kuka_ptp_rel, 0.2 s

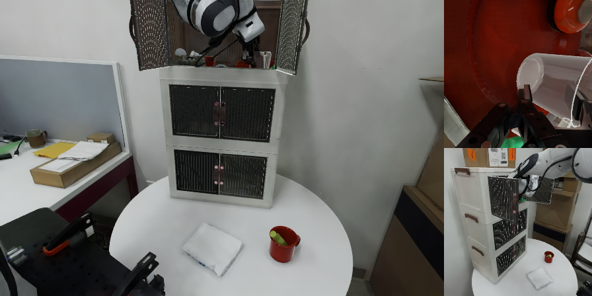R joints 17 30 -20 -93 36 168 60, 845 -27 604, 75 0 -67, 67 3 74, 43. Camera 24 -371 624, 79 47 -40, 51 -86 2

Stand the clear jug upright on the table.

PTP_REL {A1 -0.14, A2 0.05, A3 0.15, A4 0.06, A5 0.22, A6 0.02, A7 -0.45}
GRIP(2.6)
